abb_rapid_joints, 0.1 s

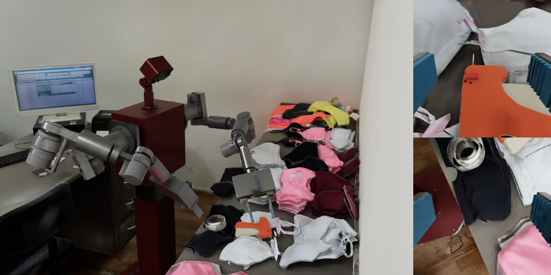R joints 31 39 130 92 -34 46 -68, 353 -266 179, 15 55 -82, 97 -26 0, 74. L joints -8 99 15 -65 -70 39 -29, 535 -83 109, 54 -52 -66, -81 -55 -22, 66. Torso joints 84. Base. Camera 987 -1219 848, -48 81 -34, 86 51 0
T_ROB_R: MoveAbsJ [31.4,38.8,129.8,91.9,-34.4,46.4,-67.6], vmax, fine, tool0;
T_ROB_R: g_MoveTo 74.0;
T_ROB_L: MoveAbsJ [-7.6,99.2,14.8,-64.8,-70.1,38.9,-29.3], vmax, fine, tool0;
T_ROB_L: g_MoveTo 66.4;
Set_torso [84.3];
Set_base [0.0,0.0,0.0];

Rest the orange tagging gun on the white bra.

T_ROB_L: MoveAbsJ [-9.4,95.7,12.9,-69.6,-71.1,42.2,-31.9], vmax, fine, tool0;
T_ROB_L: g_MoveTo 66.2;
